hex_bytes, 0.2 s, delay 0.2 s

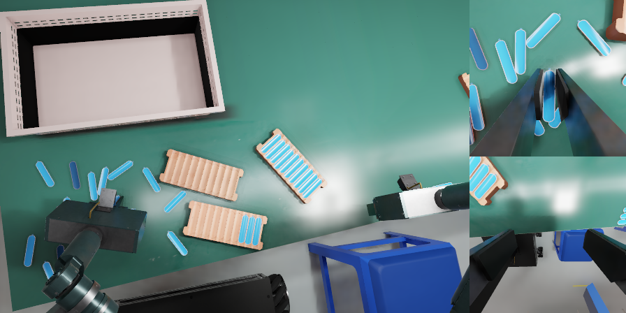R 428 681 43, 2 100 -2, 99 -2 15, 80. L -138 771 52, 6 90 42, 99 0 -14, 13. Camera 797, 14 97 20, 99 -15 0

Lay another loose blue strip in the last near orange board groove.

800800800800800800000831A947CC7968007E4E46
